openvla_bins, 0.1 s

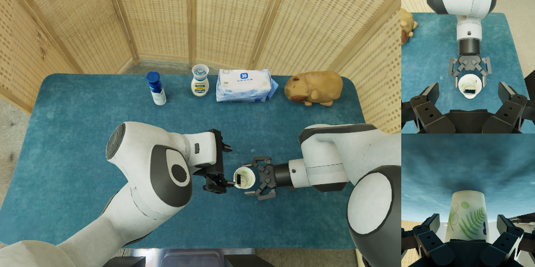R 159 163 801, -87 21 45, 4 93 -36, 85. L 80 89 614, 69 24 68, 4 93 -36, 85. Camera 846, 2 -36 -93

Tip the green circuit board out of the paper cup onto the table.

125 128 128 128 128 128 255 128 128 128 128 128 128 254
